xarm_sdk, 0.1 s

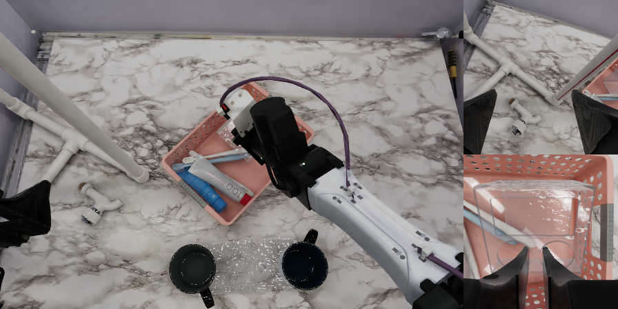R 426 -43 103, 63 39 -68, 69 -68 25, 15. L 255 335 272, 98 6 -20, 11 -96 27, 86. Camera 148 0 756, 34 1 -94, 2 -100 0
right.set_servo_cartesian([426.0, -43.3, 103.1, 159.6, -43.7, 60.1])
right.set_gripper_position(147)
left.set_servo_cartesian([255.3, 335.2, 272.4, 126.3, -70.6, 58.8])
left.set_gripper_position(850)

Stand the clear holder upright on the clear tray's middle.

right.set_servo_cartesian([428.3, -50.8, 115.4, 156.5, -43.5, 62.2])
right.set_gripper_position(0)
left.set_servo_cartesian([255.3, 335.2, 272.5, 126.3, -70.6, 58.8])
